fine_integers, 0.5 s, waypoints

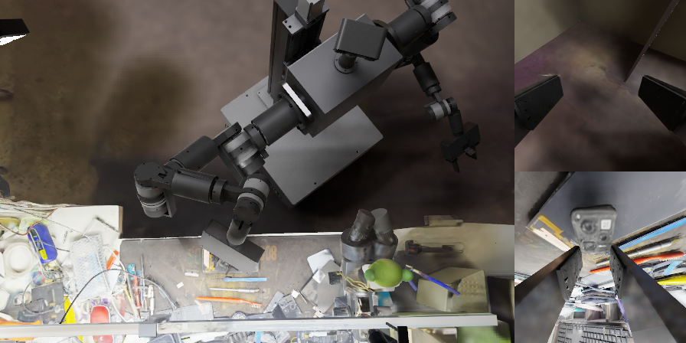R 318 -619 49, 20 -46 -87, 92 39 1, 29. L 578 396 -436, 76 -1 -65, -2 -100 -1, 86. Base. Head -52 25. Camera 329 -507 1181, -15 11 -98, 60 80 0
31830,-61864,4872,14765,22279,-3860,2938,57797,39633,-43637,28503,-271,13184,8600,0,0,0,-9075,4351

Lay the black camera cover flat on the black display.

32747,-60753,4472,14784,22292,-3942,1815,57801,39626,-43637,28501,-291,13196,8600,0,0,0,-9067,4357
